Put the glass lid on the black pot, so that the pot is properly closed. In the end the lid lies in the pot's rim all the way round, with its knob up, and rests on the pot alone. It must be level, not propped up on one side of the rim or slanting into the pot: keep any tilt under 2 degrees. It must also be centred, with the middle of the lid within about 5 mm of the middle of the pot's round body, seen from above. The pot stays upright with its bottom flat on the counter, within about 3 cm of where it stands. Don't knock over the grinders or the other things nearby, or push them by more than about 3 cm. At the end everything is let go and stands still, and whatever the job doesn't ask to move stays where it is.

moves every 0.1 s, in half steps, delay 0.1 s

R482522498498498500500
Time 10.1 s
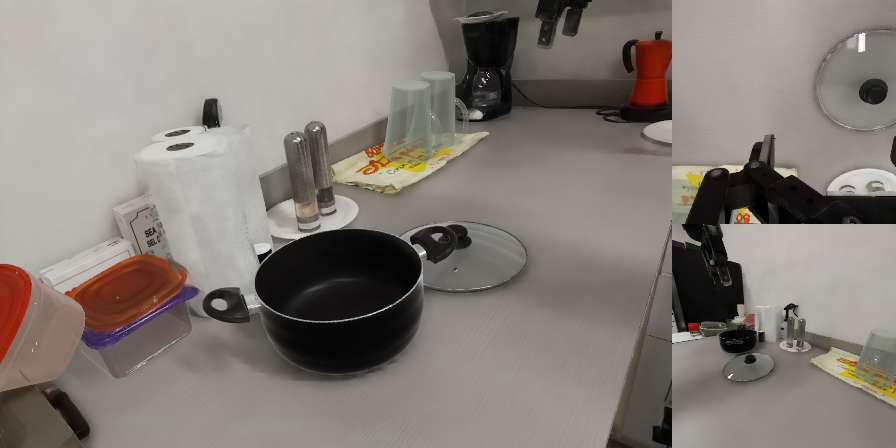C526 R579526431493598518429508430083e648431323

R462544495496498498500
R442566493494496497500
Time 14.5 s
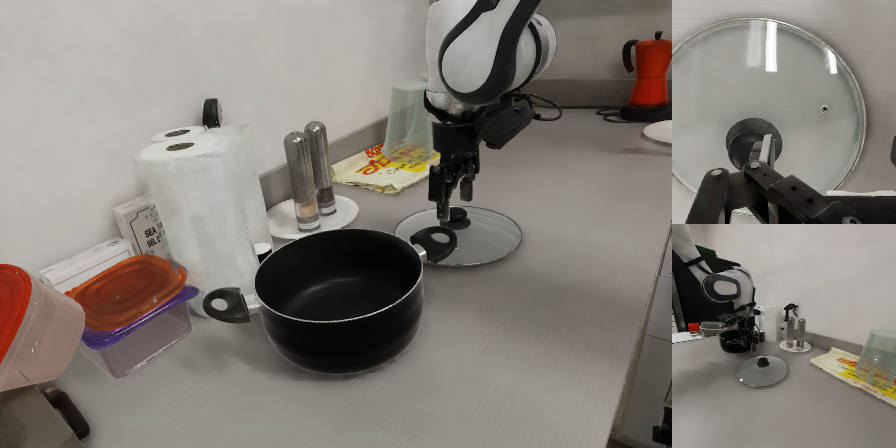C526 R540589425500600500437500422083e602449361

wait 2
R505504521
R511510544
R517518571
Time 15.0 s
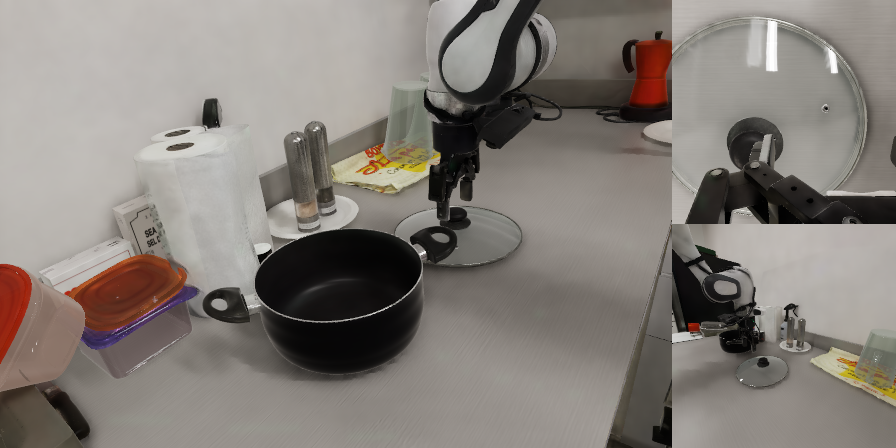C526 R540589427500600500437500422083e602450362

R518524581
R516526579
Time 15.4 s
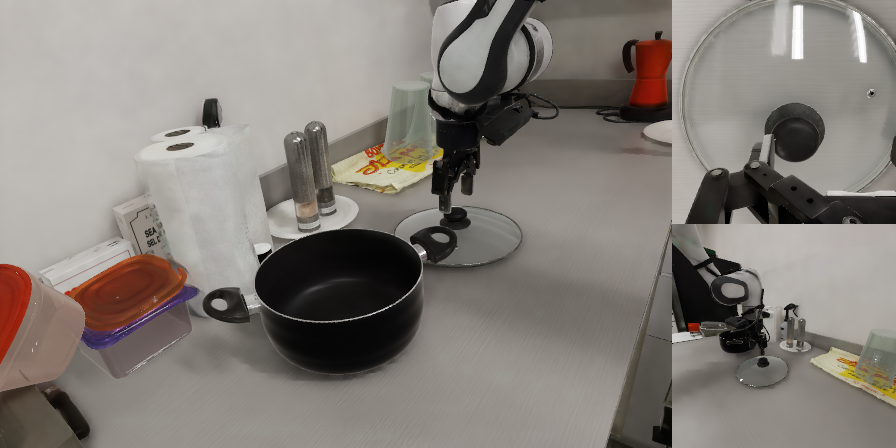C526 R543592438499600501437500422083e602453367

R501528524
R502530518
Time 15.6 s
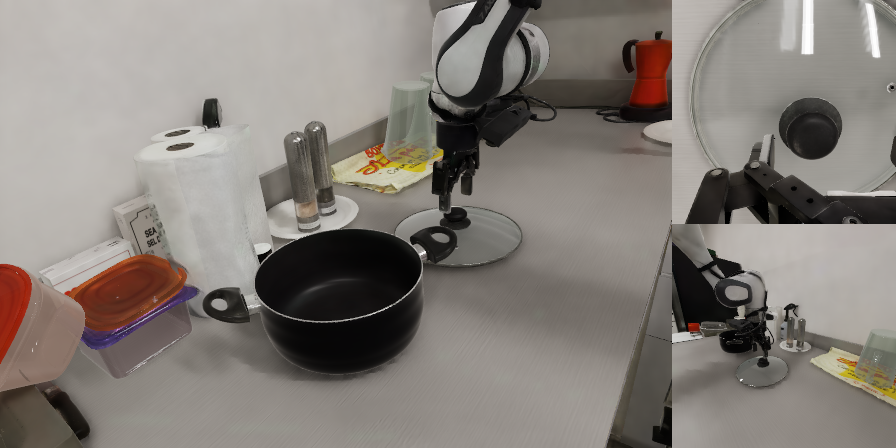C526 R543594441499600501437501422083e601455369

R502528516
R502524516
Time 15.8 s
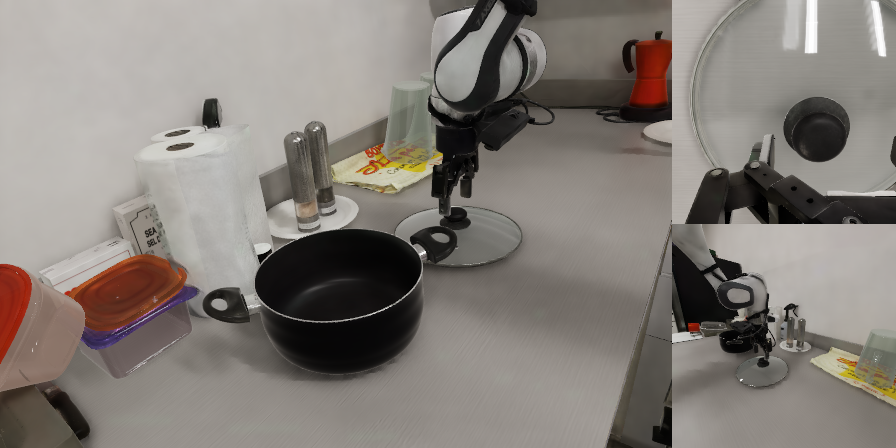C526 R544596442499600501437500422083e600457370

R500516512
R499514508
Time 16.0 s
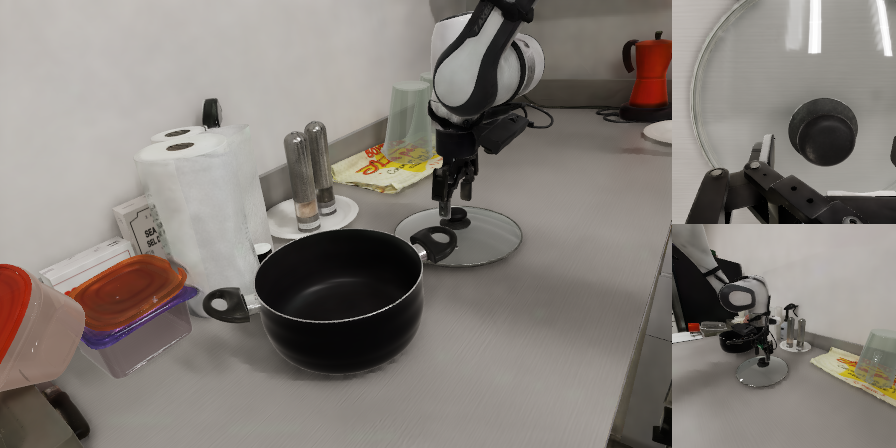C526 R544597443500600501437500422083e599458371

R498514504
R498516500
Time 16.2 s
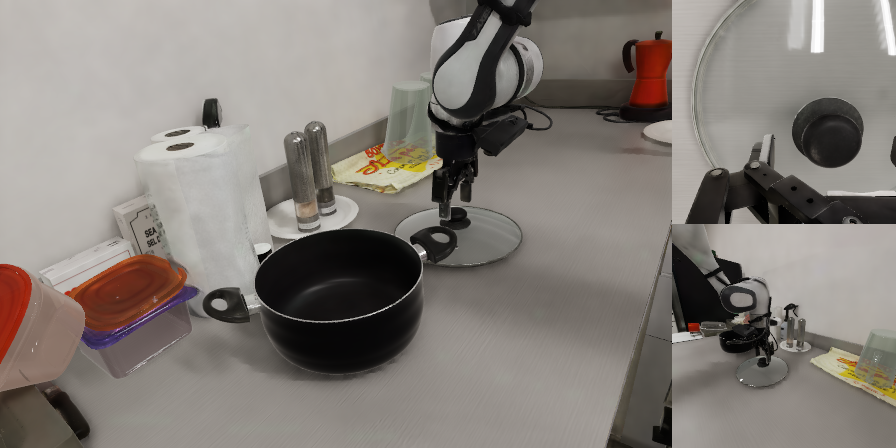C526 R544598444500600501437500422083e599459372

R498518500
R498514500
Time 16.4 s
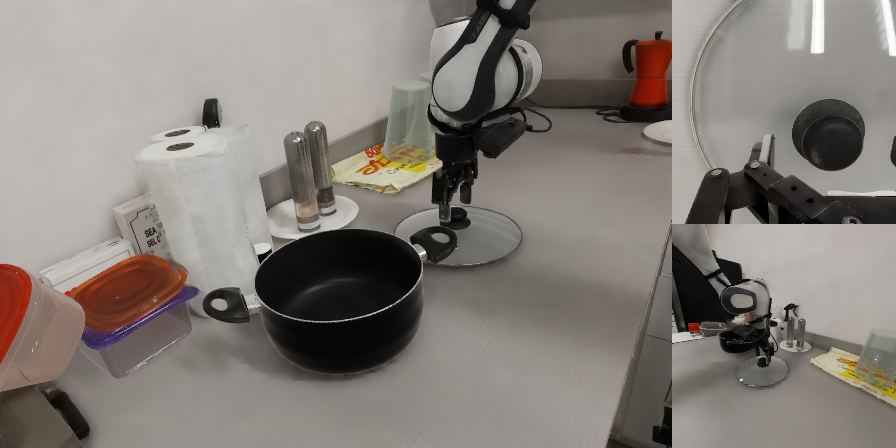C526 R544599444500600500437500422083e599460372

R498508502
R498504502
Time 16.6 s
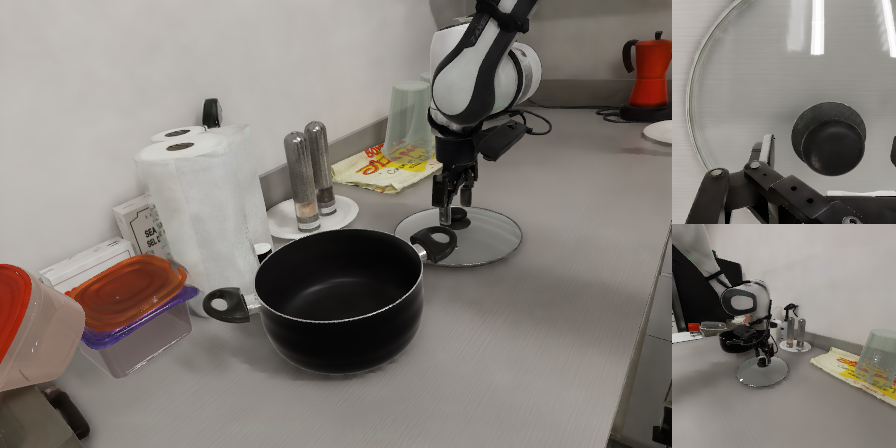C526 R544601443500600500437500422083e598460373

hold
hold
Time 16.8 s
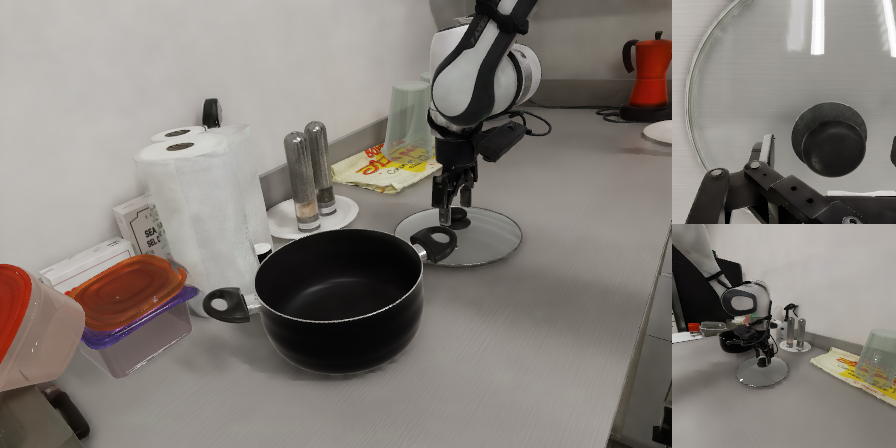C526 R544601444500600500437500422083e598460373

hold
hold
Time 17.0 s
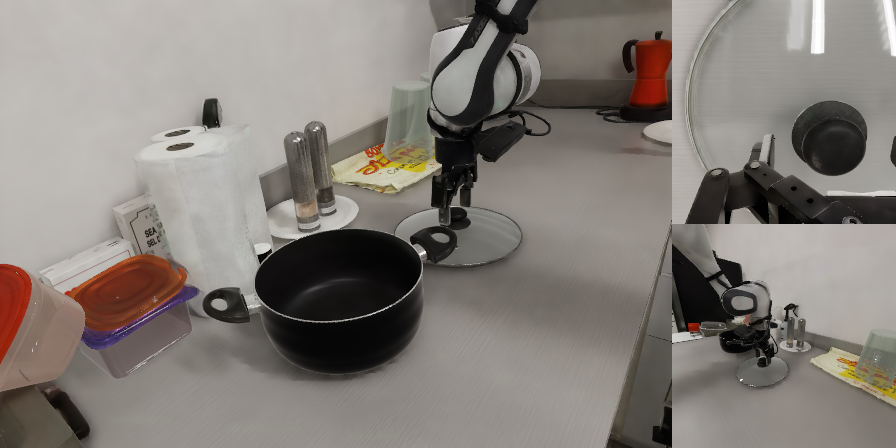C526 R544601444500600500437500422083e598460373

R500500500498498500460
R500500500498498500460
